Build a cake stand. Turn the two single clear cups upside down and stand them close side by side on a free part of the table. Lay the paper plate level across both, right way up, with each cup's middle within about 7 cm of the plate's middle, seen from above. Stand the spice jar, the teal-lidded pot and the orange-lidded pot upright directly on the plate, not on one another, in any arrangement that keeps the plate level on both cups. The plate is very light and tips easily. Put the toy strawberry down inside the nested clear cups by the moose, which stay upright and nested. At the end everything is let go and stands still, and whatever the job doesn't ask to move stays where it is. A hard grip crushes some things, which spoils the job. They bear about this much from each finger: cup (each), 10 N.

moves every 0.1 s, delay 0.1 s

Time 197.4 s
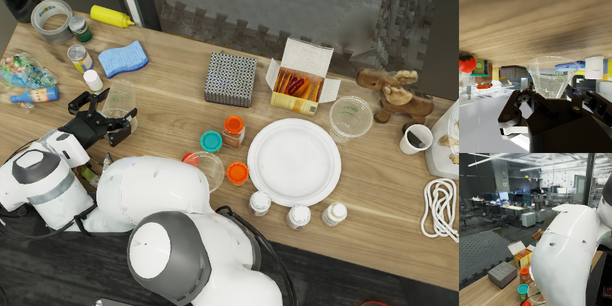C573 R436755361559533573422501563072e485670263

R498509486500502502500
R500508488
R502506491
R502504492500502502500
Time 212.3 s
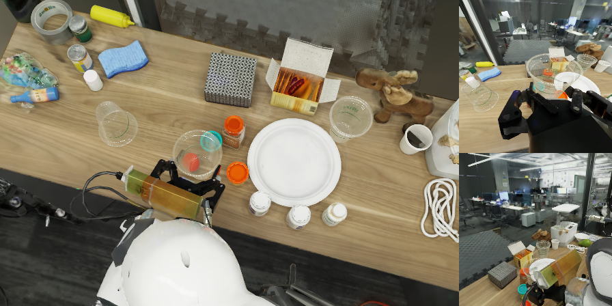C573 R481733321539540583591499458072e494600230

R471496535504512498500
R472502538505514498500
R477509532503511498500
R481513529503511498500
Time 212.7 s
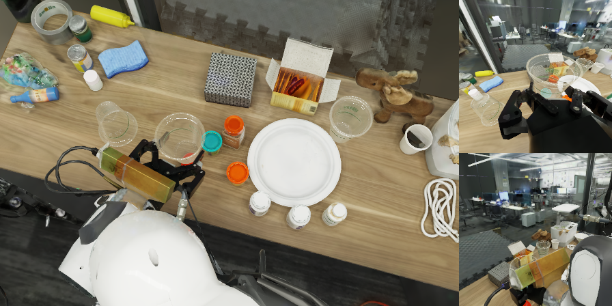C573 R473729329547537580586500449072e491602233

R485513526502510498500
R487511525502510498500
R487510523502509498500
R488509520502508498500
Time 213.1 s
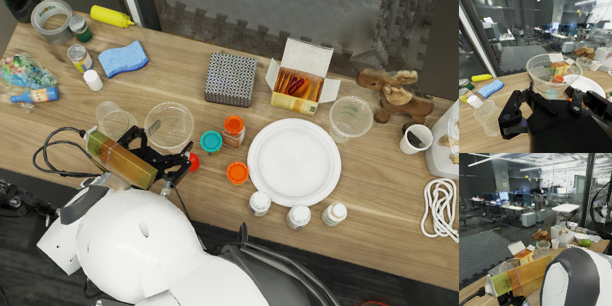C573 R470730334554536576582501442072e488608239

R490508517502507497500
R492508515502506497500
R493507513502506497500
R493507513502506498500
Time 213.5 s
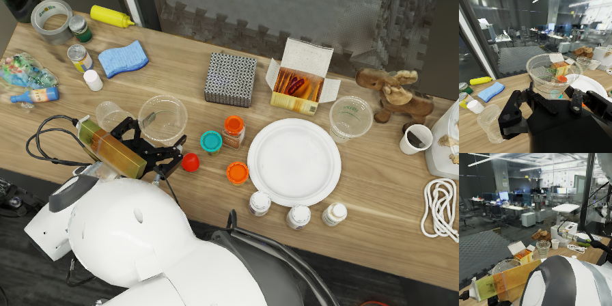C573 R467730337557535574579501439072e487611242

R494507512502506498500
R495507510515512514500
R497507507528519530500
R499507505539524544500
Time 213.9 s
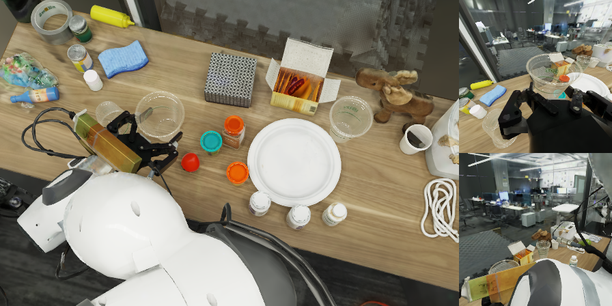C573 R465730339559534573573515433072e486613244

R501507504544527551500
R502507504547528554500
R503506505548528555500
R502506506549527555500
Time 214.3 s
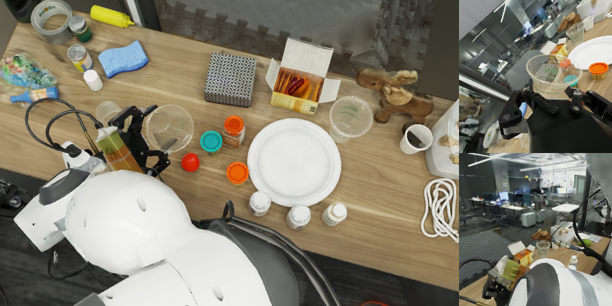C573 R466730338561535571530573438072e488614245

R501506507549527555500e516519516
R501506507549527555500e517520517
R501507506549527555500
R501507505550527555500
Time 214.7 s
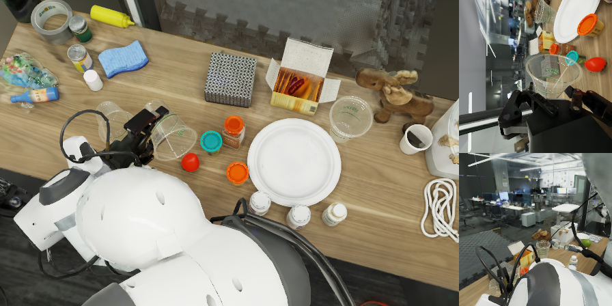C573 R466730339560536571469593479072e491616247

R501507505550527555500
R500506505550527555500
R500506505549527555500
R501505505549527555500
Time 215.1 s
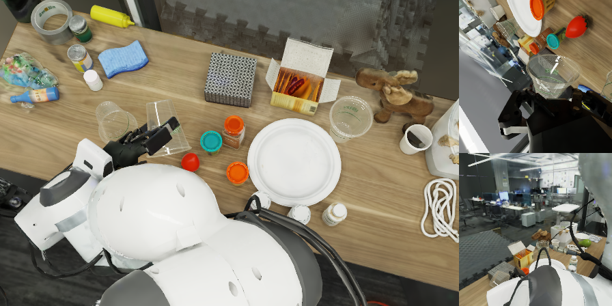C573 R466730339560536572426558533072e495619249

R501506505549527555500
R502506504536519538500
R502506504522512522500
R502506504512506510500e509517510
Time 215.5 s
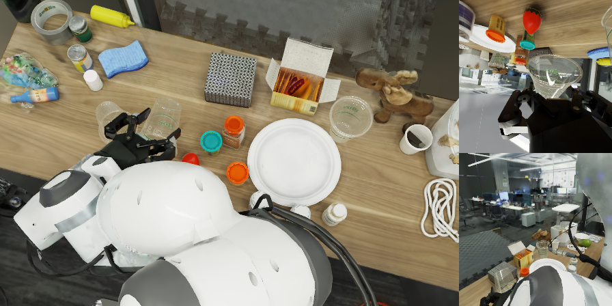C573 R466731339559536572422506562072e498621250

R501505504507503504500e507515509
R501504504505502502500
R501505503504502501500
R501505503503501500500
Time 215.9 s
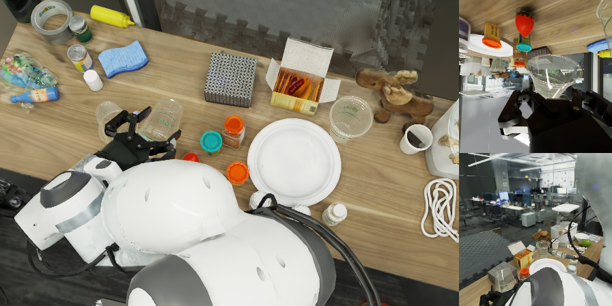C573 R466731339560534573423500563072e499623251

R500504503
R500503503
R500500502
hold
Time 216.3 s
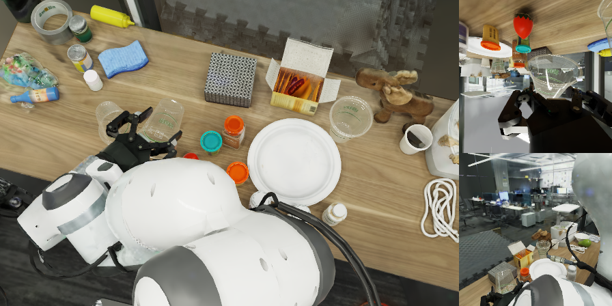C573 R466732340560533573423499564072e500625253

R500498500
R500498500
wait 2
R498509503
R496519506
R494528510
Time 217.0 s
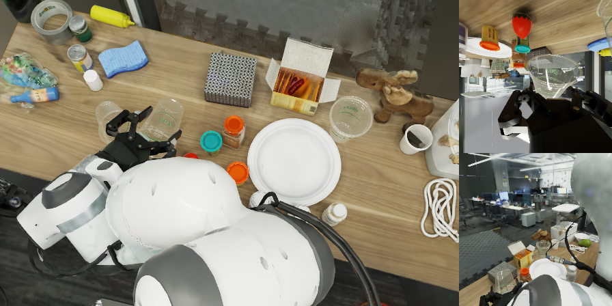C573 R466733340560533573423499564072e499627254

R492536512
R491540514
R490541514
R491539514
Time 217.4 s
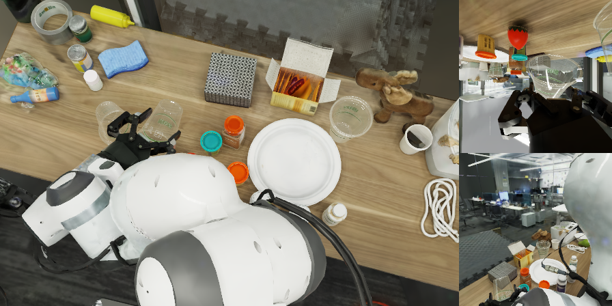C573 R464742343559534573423499563072e498633257

R491537514
R492532509
R493527505e490528509
R490520496e491522507
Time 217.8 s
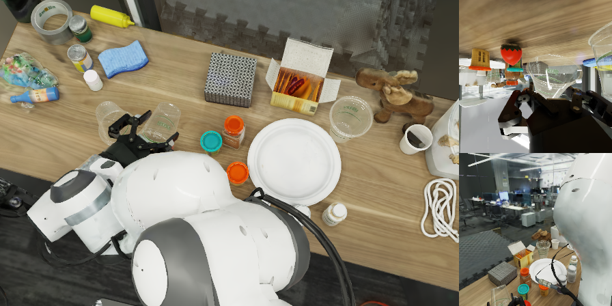C573 R462751345560534572423500564072e495641260

R487515490
R483511485
R480508482
R480507482
